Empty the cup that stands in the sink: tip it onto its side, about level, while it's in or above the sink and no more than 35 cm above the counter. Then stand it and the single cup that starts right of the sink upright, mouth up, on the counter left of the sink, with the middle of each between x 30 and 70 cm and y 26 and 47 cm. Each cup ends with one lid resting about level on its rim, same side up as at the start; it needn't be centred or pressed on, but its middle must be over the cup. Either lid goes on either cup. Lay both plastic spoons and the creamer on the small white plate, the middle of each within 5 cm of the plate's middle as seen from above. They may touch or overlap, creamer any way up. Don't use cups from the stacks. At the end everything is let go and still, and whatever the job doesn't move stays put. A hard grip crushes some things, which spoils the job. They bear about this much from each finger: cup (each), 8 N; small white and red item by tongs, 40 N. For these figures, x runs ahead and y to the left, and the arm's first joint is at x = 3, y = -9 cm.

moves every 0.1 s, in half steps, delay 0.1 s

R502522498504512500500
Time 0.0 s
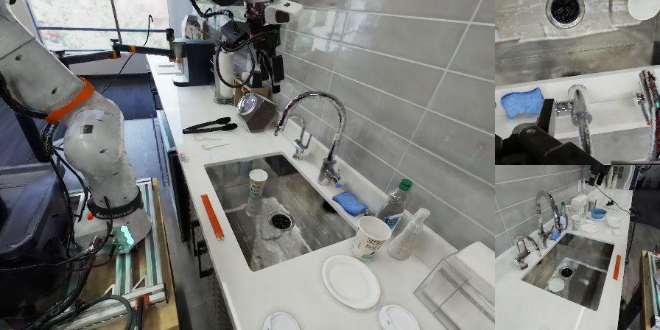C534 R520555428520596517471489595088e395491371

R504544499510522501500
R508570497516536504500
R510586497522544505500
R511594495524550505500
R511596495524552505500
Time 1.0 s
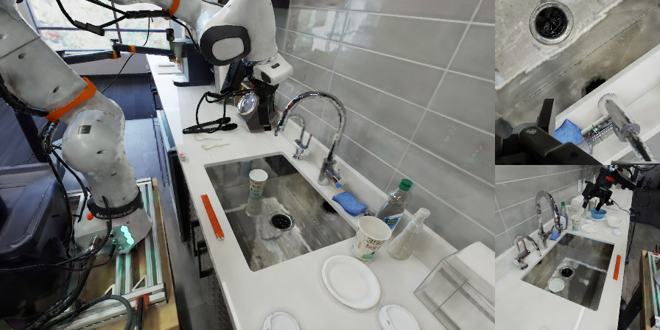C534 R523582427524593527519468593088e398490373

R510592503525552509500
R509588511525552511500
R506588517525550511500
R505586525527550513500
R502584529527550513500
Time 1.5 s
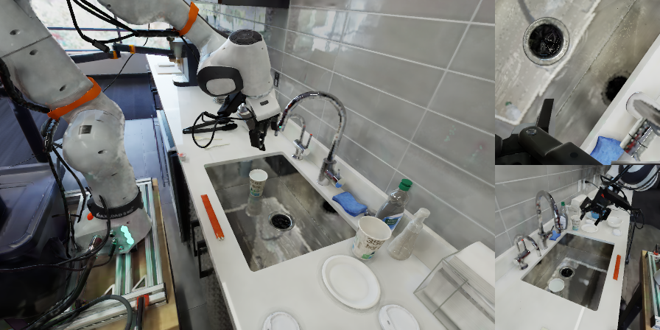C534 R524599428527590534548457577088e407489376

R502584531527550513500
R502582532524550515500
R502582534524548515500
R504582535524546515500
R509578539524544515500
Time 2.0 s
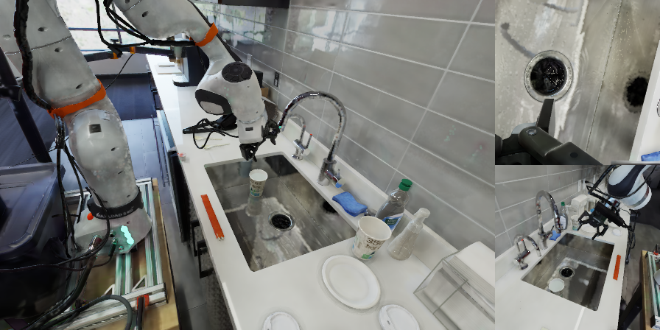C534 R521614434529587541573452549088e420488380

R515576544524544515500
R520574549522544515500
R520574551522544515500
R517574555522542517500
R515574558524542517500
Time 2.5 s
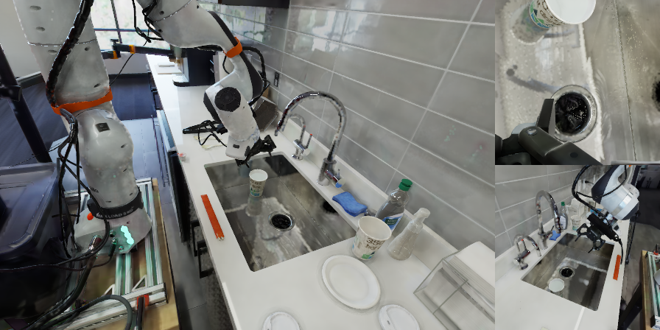C534 R519628442532583546588456517088e433491390

R512574564526540517500
R512572566526542517500
R510572566526540519500
R510572568528540520500
R508572567528540520500
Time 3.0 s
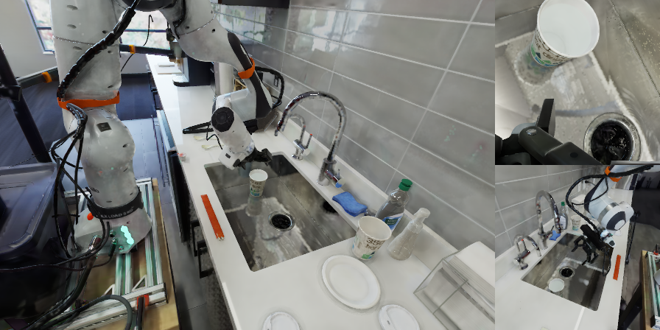C534 R517640453534579552594468486088e444496400

R506574567528542522500
R504576567527540524500
R502574565527538524500
R506558551520530519500
R507552541516524514500
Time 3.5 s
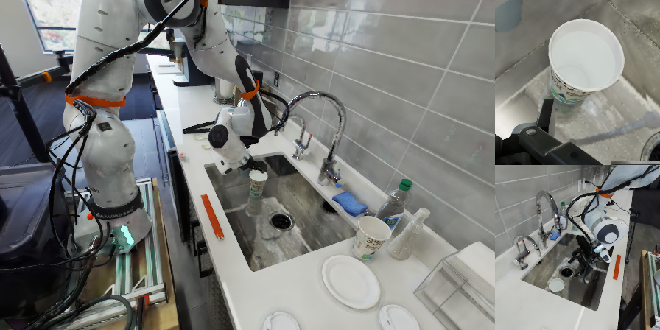C534 R515653463536574557591486461088e452503409

R510546535515520512500
R508540533513518510500
R508538529511516509500
R507532525509514509500
R509526523507512507500e508524529
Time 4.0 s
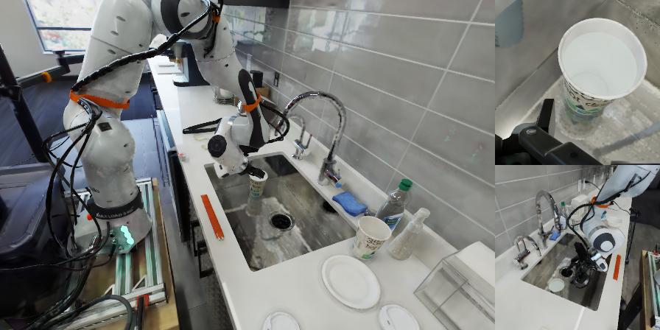C534 R515661468537572559587495451088e458509414

R509522521507512505500e504522529
R510520519507510505500
R508514515506508503500
R511514511504506502500
R513516508502506500500
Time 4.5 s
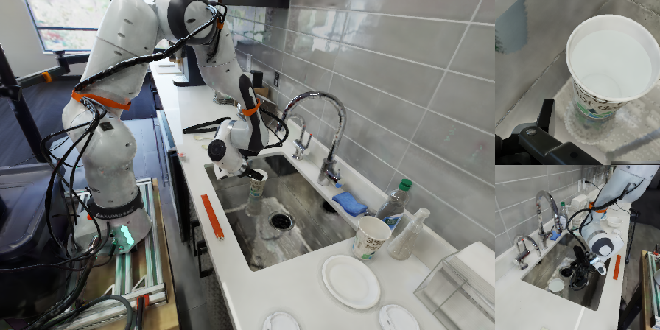C534 R514665470537571560585500448088e459512417

R515512508
R513508508
R513504508e494508517
R511502505
R511500507
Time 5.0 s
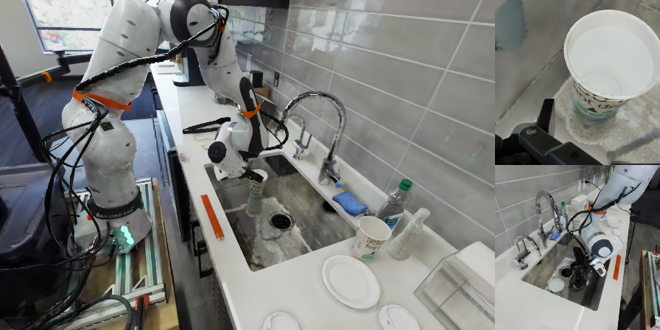C534 R515667470537571559585500447088e460513419

R509500507
R509500505
R508500503
R504500500
hold
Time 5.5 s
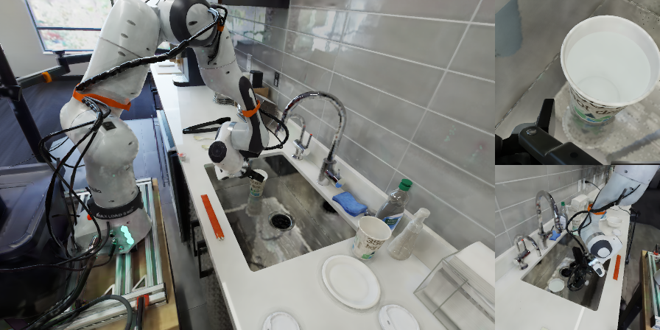C534 R516667471538571559584500446088e459514420

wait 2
R498516498
R499534496
R501562504
R507580511
R508574513
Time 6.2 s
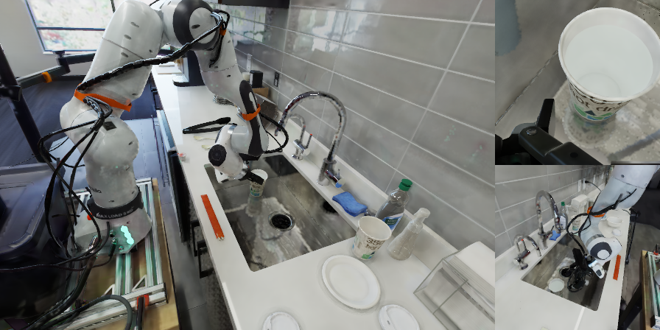C534 R516671471538571560583501445088e460516422

R514568518
R517556522
R516536518e504538531
R517528522e501532528
R515522522
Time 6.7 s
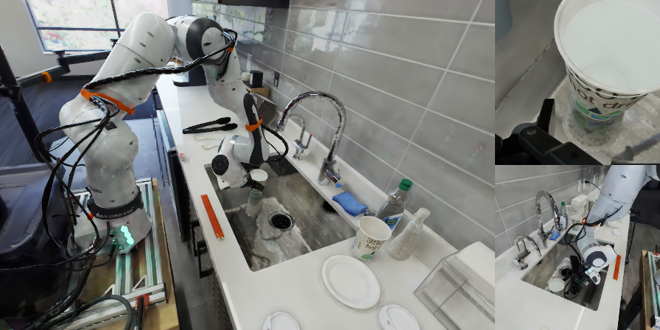C534 R518681474538571559584501445088e465525428

R511516522
R512514520
R512512514
R512510514
R512510514
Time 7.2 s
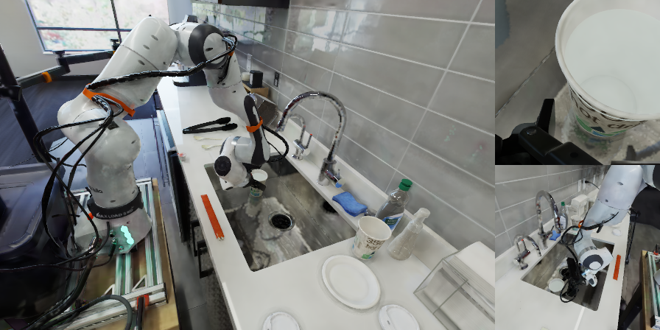C534 R520684478539570560584500446088e464529431

R510512513
R508512513e492516517
R505512509e490512519
R501510504
R498508502
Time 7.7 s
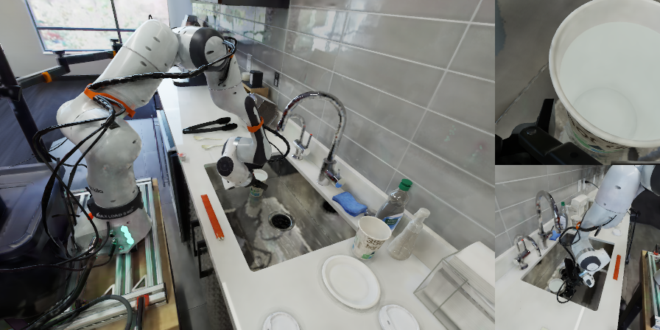C534 R522685481539569561584500446088e464531433

R498506498
R501504494
R503502494
hold
hold
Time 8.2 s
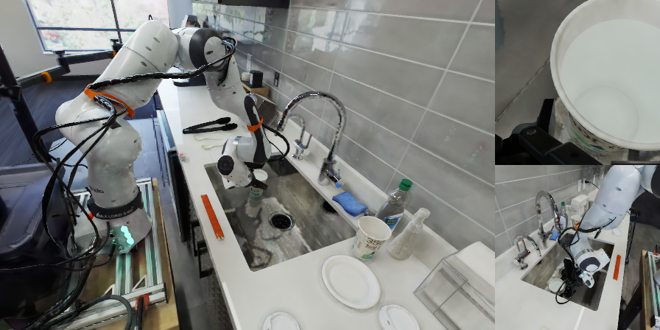C534 R522686481539571559584500446088e463532434

hold
hold
hold
R498500500500500500490
R498500500500500500490
R498500500500500500493
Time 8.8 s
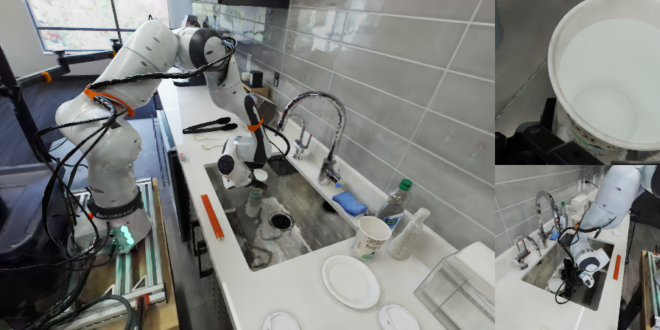C534 R522686481539571559584500445081e463532434

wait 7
R501496506
R506494513
R510490517
R513488522
R514484520
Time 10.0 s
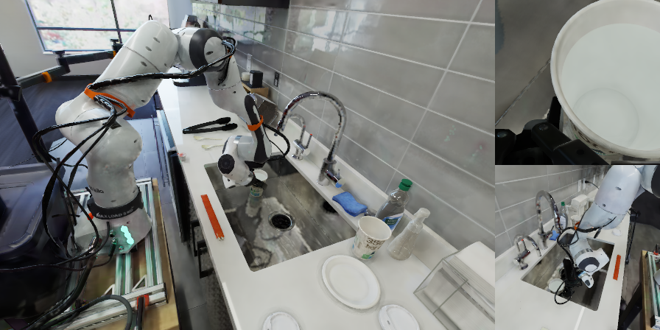C534 R523685482539571559584500446078e463532434

R512480518
R510470515
R506460513e478476499
R493436489e469448486
R482414466
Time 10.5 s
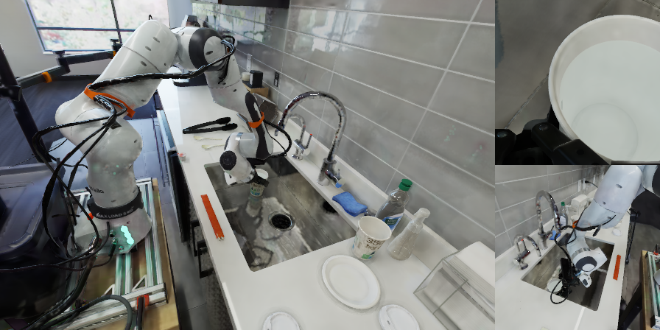C534 R524683484539571558583500445078e463530433

R466392437
R454374416
R450372413
R450374417
R459404442
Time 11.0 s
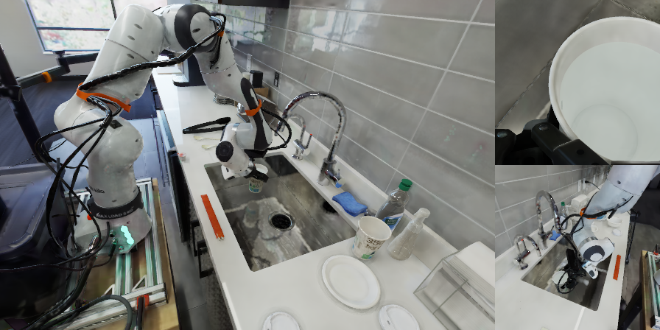C534 R521669475539572557583499445078e457518427

R468434464506496501500
R478460481
R485476488
R491484493
R493484493
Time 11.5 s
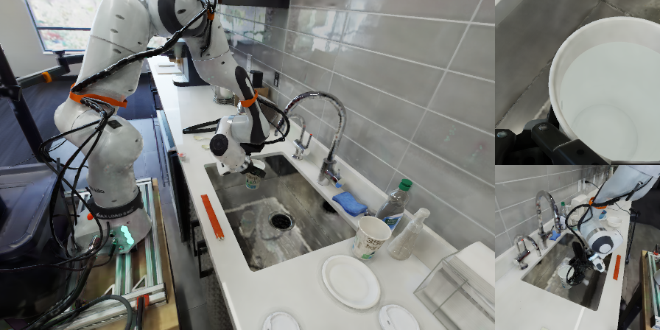C534 R517661470539572558584499445078e453510420

R495484495
R498484498
R500488500
R500494502
hold
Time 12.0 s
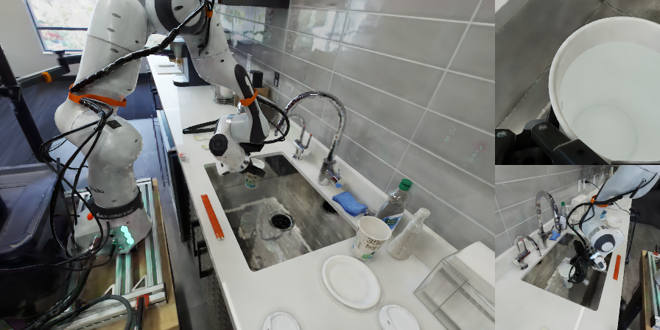C534 R517659469538571559584500446078e452508419

hold
R500504502
R500504500
R500504500
R500504500
R500504500
R500504500
R500504500
R500504500
R499496494505500511500
R498488488512500520500
R497474477520502531500
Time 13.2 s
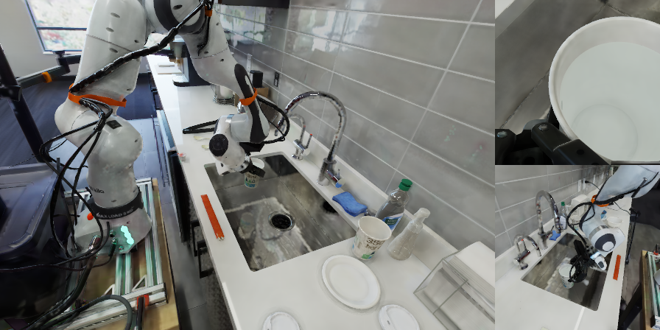C534 R516658469536571561584503446078e453508417

R498462471528504538500
R496450467531504542500
R494444467531504542500
R490442470533506544500
R487444474533506544500
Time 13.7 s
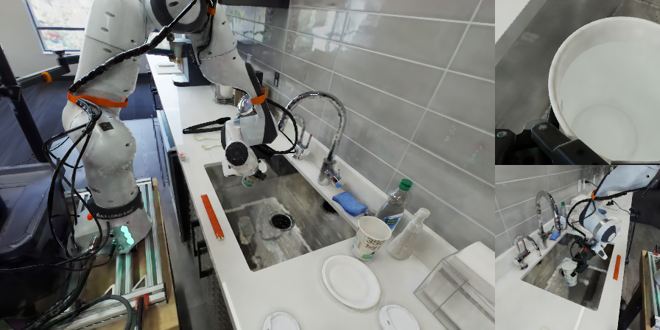C534 R516654463519568571580532449078e456506410

R485448476533504544500
R489450476531504544500
R493452475531504544500
R495454475531504544500
R497456475531504544500
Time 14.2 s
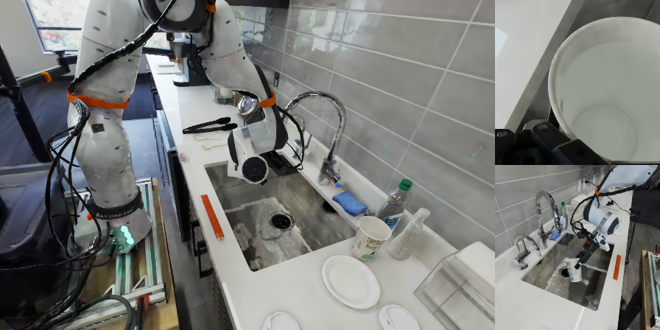C534 R514647459502555583565562457078e460504401

R501462476531504544500
R503468476531504544500
R509472477531504544500
R513476479531502544500
R517478480531502544500
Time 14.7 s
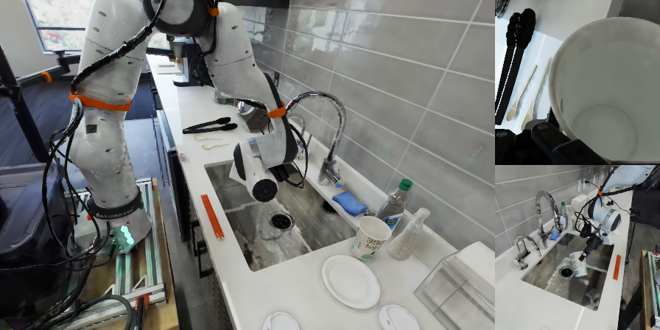C534 R510638454491536593543585471078e465506396

R517480480531500544500
R519482478531500544500
R519482478531500544500
R519482476531498544500
R517482476529496542500
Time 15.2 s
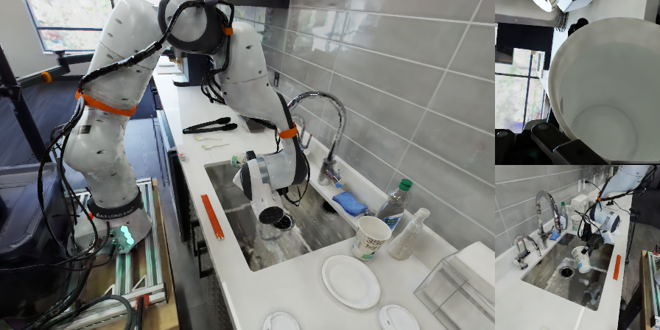C534 R510633450484514598515598489078e473513392

R517482478529496540500
R518488484522496531500
R519494490516496520500
R519498496509496509500
R520500500506496503500
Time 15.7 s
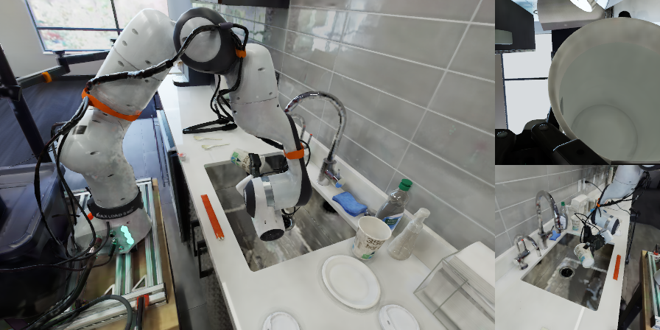C534 R509629447482496598493600503078e480520389

R518498502
R518498502
R518500500
R516502500
R510502499
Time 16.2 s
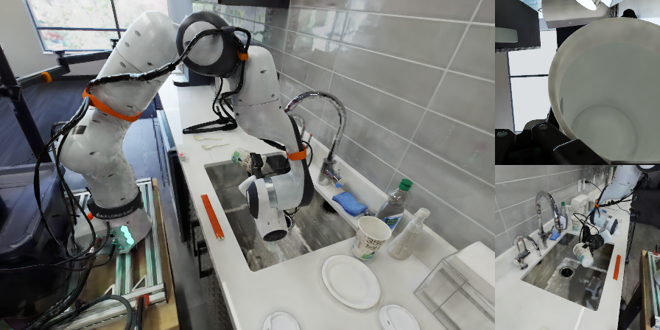C534 R511629447481495598492600504078e481522389

R504502499e505504489
Re503502490
hold
hold
hold
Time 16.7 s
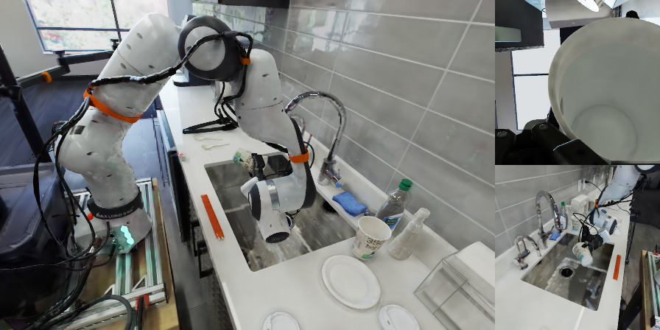C534 R512629447481493598492600505078e483523388

hold
hold
hold
hold
hold
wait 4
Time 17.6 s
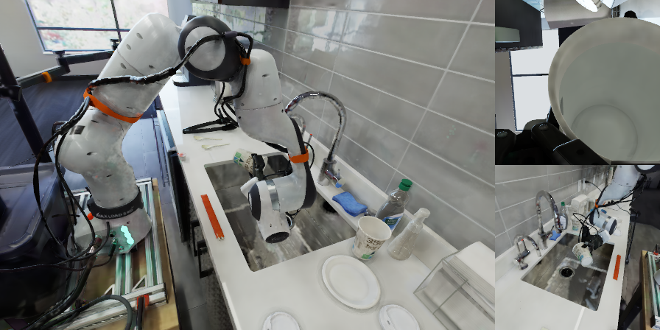C534 R512630447481494598492600505078e482522388

hold
R497494510493500489500
R494492517487500478500
R489486527480498467500
R482480534475494459500
R479474538473492454500
R477472537472492452500
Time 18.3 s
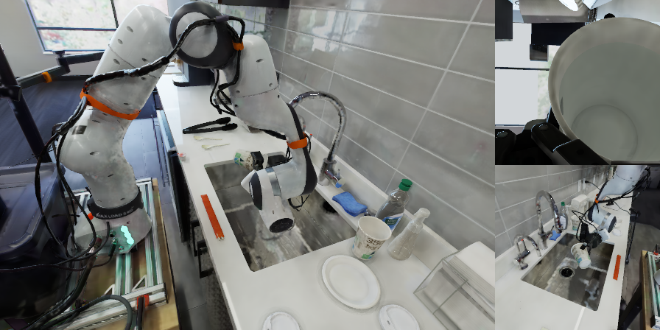C534 R512630450479507598508600495078e477516390

R476474533472490452500
R474476531474490452500
R472476529476490451500
R472478527476490451500
R472478527478490451500
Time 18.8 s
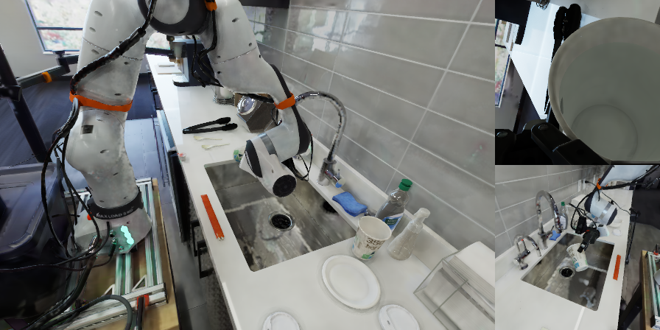C534 R511626458478531593539590479078e462504393

R472478529478490451500
R472478531480490451500
R472480533480490451500
R474480533482492451500
R475480535484492452500
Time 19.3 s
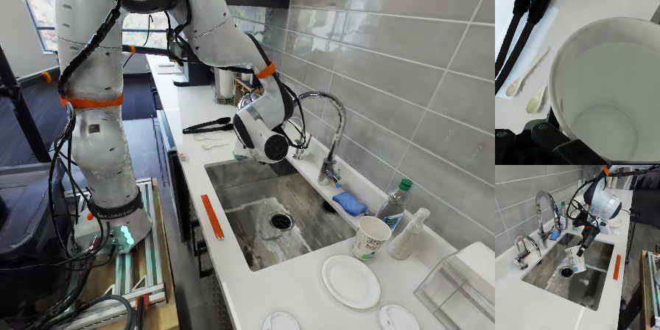C534 R509624463484552584567568471078e447496392

R475480535486492452500
R476480533486492452500
R476482533486492452500
R476484533486492452500
R475486537488490452500
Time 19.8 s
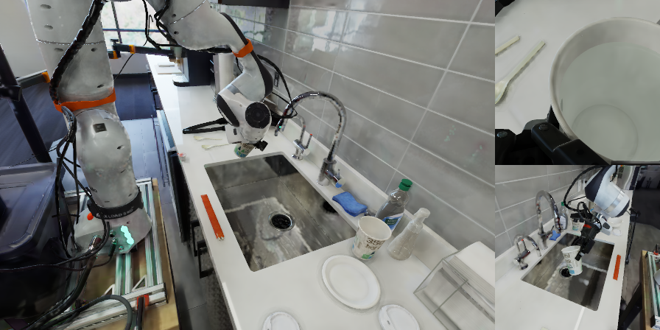C534 R507620470498565576587539470078e436491391

R473490541488488452500
R471500557487482456500
R469510569487478462500
R471520583491474473500
R478530596494472481500
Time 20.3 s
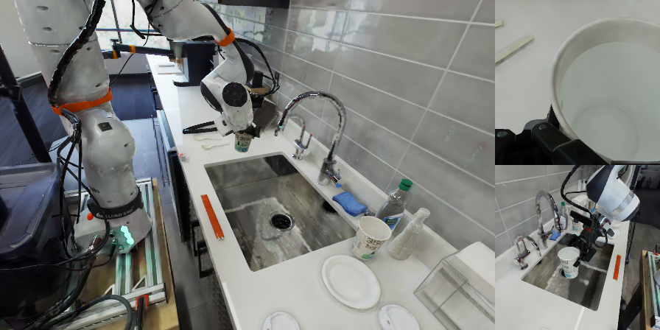C534 R503617479510571570597508478078e430490392

R487540601496472487500
R491554602497472494500
R491562604498470498500
R491566604498470502500
R489572605500470504500
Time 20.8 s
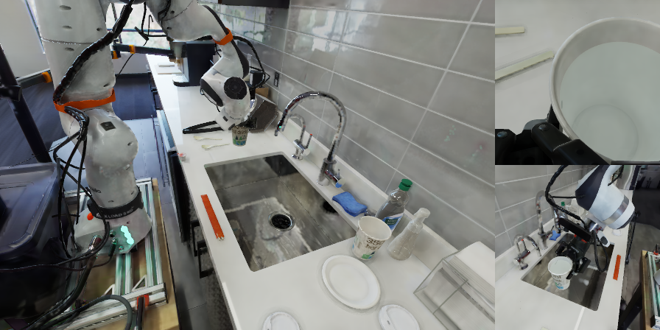C534 R498620495503572570600498497078e435493400

R487574603501470504500
R487572591503474506500
R491574569503480506500
R494574550503486506500
R496562534503492506500
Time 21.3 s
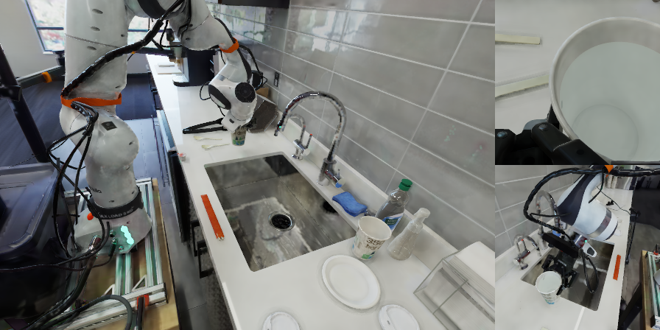C534 R496628508493572569599498512078e443499410

R495558526503494506500
R495552522505496505500
R496546520505498505500
R496544516505500507500
R496542516505500507500
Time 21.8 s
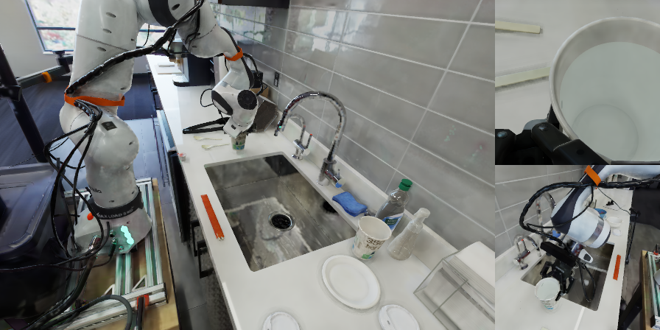C534 R496635510491573568599498515078e447503414

R496540514505500507500
R496536514505502507500
R499534512507502507500
R499534512507502507500
R499528512507502505500
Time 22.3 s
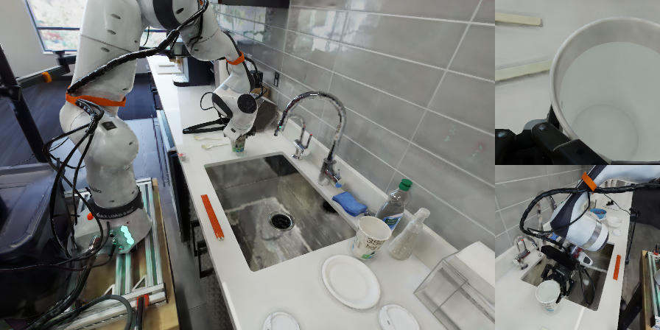C534 R496638510491573568599498516078e448504416

R499526512505500505500
R500522512505500507500
R500520512505502507500
R500520512505502507500
R499520512505502507500
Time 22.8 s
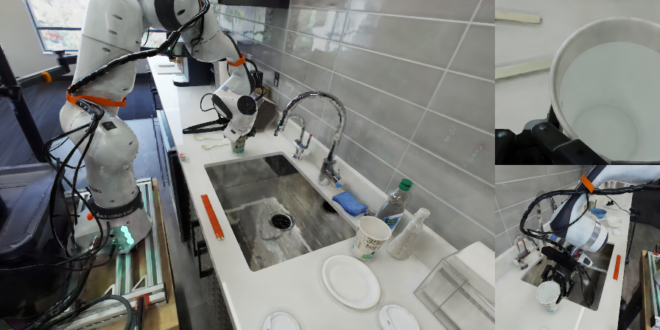C534 R496639510491573568599498516078e449505417

R499518510505500505500
R501514508
R501508504
hold
R500496502
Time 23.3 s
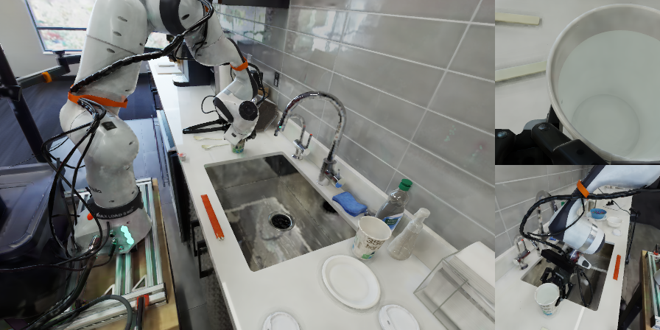C534 R496642511489571570599500515078e451507418

R498494500
R498494500
R496496498
R496496498
R496496498
R496496498
R496496498
R496496498
R496496498500500500510
R496496498500500500510
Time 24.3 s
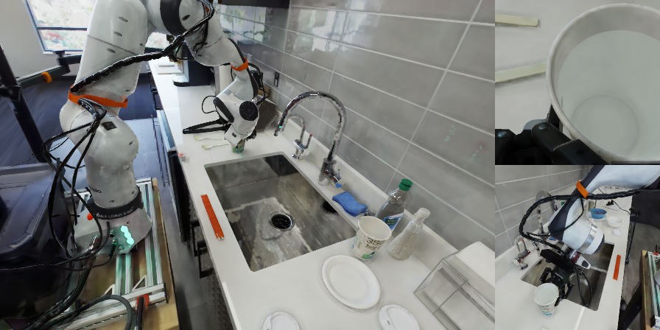C534 R497642511489571570599500515079e451507418

R496498498500500500507
R494498497
R495500495
R495500495
R497500496
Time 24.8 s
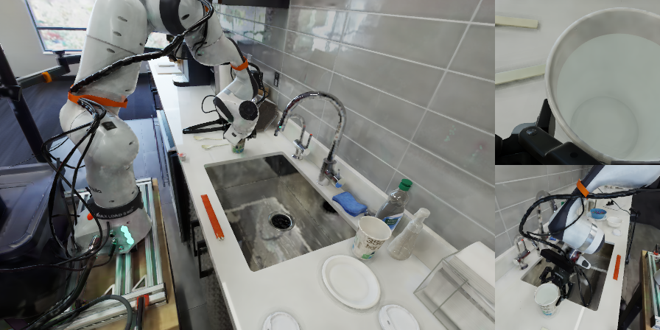C534 R496642511489571570599500515088e451507418

hold
hold
hold
R505476478
R507452457
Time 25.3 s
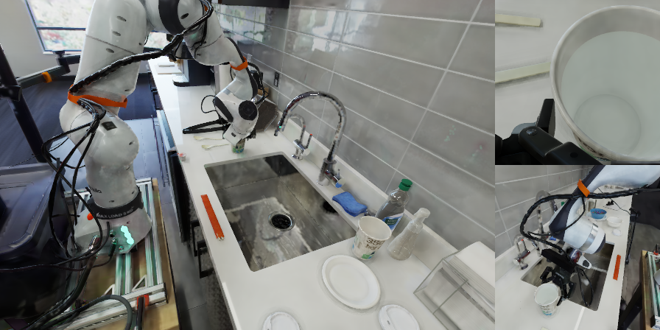C534 R496642511489571570599500515088e450506417

R512426433
R515408415
R506410420495492495460
R494420433490484487460
R481442457487474478460
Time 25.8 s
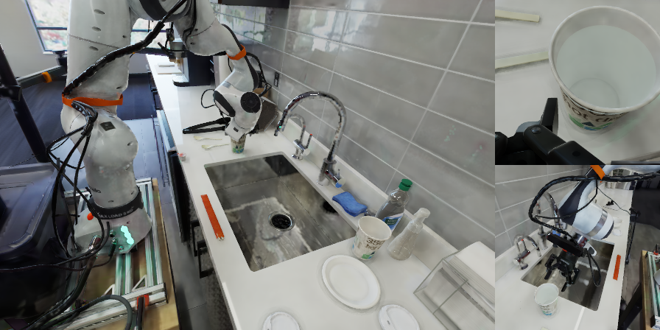C534 R499630501491571570598496517079e444499409

R475460475483468474460
R476474485480466469469
R479482493478464467478
R476486501478462467487
R475488509478462467500
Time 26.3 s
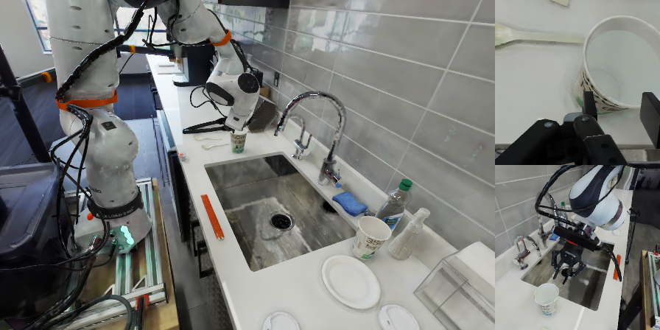C534 R494622497489578561590482539035e437494402

R470492514480462467500
R467496522480462467500
R460500527480462467500
R458504533480460469500
R453506540482460469500
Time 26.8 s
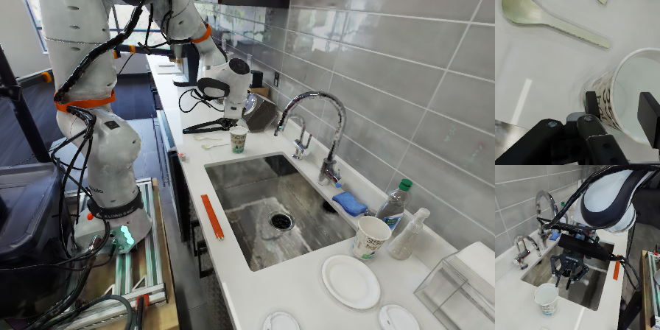C534 R486621501490586549571472564033e433493402

R450508546481460471500
R447514552481460473500
R447518556481458473500
R446522564483458476500
R446526574483458476500
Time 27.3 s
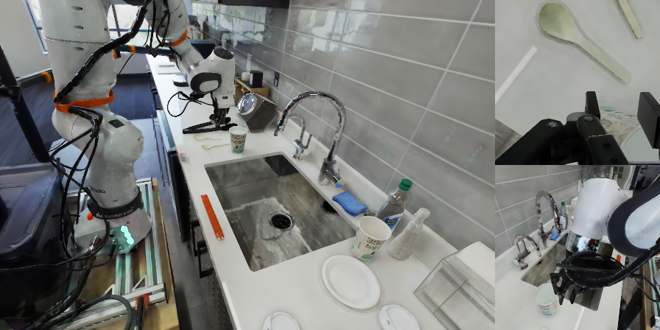C534 R473621507492593536544471585033e430493404

R448528580482456480500
R449528582482458482500
R469526567485470488500
R478524560487474490500
R485522553487476490500
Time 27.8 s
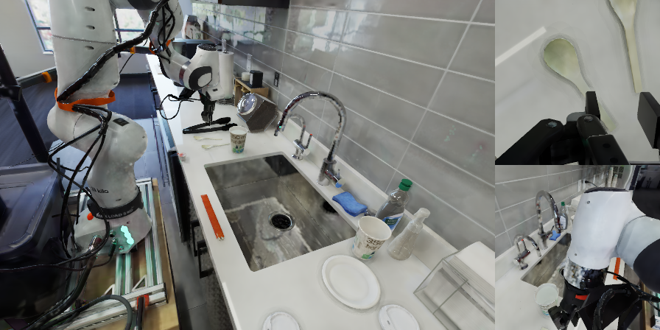C534 R461624516495597526517475596033e430496410

R488520549487478492500
R488518547489482493500
R495516542491488495500
R498514536493490495500
R502514532493490495500
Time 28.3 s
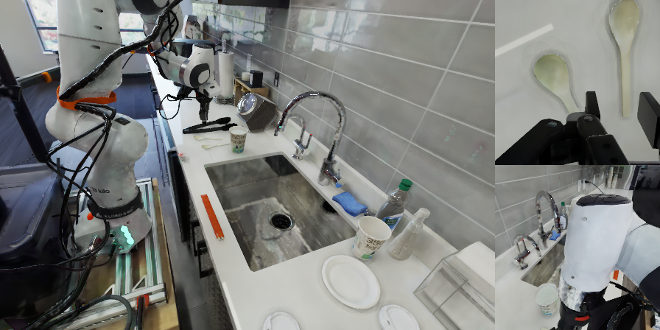C534 R455626521495598520503480598033e430498414

R502514532493490493500
R500514532493490493500
R498514534493490495500
R500514532493492495500
R506512529493494495500
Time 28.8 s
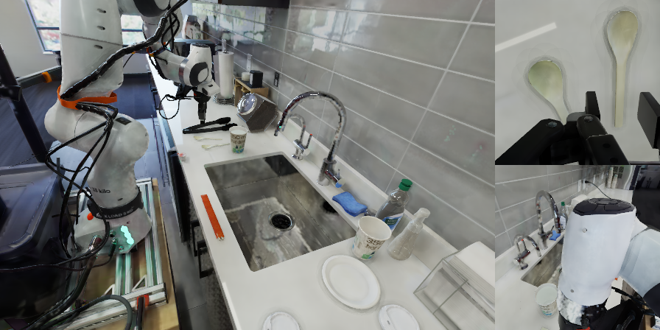C534 R453626523496598518497482598033e430499416

R511512526495496495500
R513510522497498496500
R514510520
R514510518
R514510518
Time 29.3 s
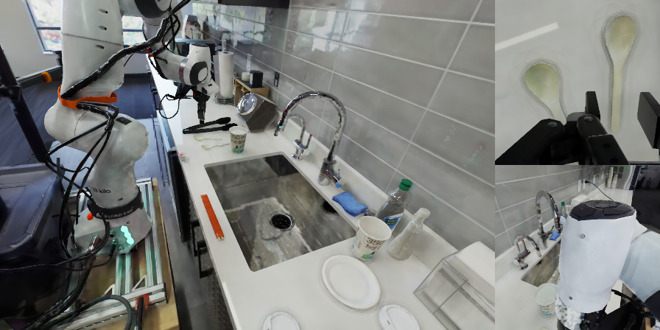C534 R452627524496598517494483598033e430499418

R512510518
R508508513
R503506508
hold
hold
